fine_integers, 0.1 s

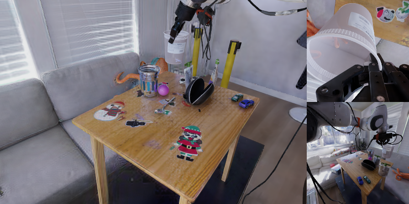R 765 -204 212, 43 -5 -90, -20 97 -15, 5. Camera 328 593 433, 48 -71 -52, -83 -56 1
76475,-20374,21162,-3133,26820,-1418,514

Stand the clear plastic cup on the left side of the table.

76021,-19762,28322,-3244,26924,-1243,3
